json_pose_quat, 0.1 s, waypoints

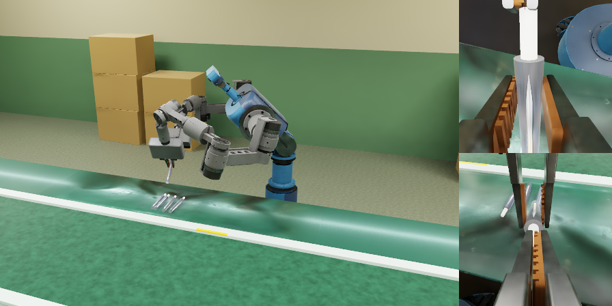R 531 147 136, 16 85 -50, 98 -19 -1, 0. L 537 197 116, -8 -49 -87, -98 18 0, 14. Base. Camera 417 1985 818, -7 -94 -34, -100 8 0
{"right": {"position": [0.531, 0.147, 0.136], "rotation": [0.321, -0.670, -0.550, -0.382], "gripper": 0.000}, "left": {"position": [0.537, 0.197, 0.116], "rotation": [0.196, 0.620, -0.741, 0.167], "gripper": 0.014}, "base": [0.000, 0.000, 0.000]}

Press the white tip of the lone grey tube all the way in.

{"right": {"position": [0.531, 0.148, 0.136], "rotation": [0.318, -0.669, -0.553, -0.382]}, "left": {"position": [0.538, 0.196, 0.116], "rotation": [0.196, 0.620, -0.741, 0.168], "gripper": 0.000}}
